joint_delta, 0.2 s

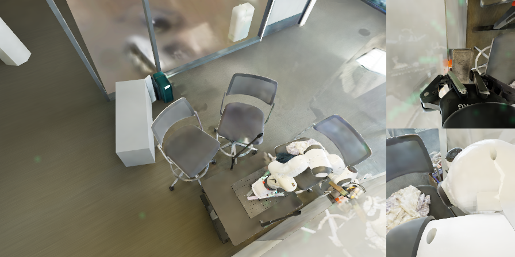R joints 7 9 -37 -137 -26 152 -9, 451 -301 170, 1 -34 -94, -2 94 -34, 51. Camera -826 -131 1980, 20 44 -87, 91 -42 0

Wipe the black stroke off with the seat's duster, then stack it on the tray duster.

R501506499499499505504460
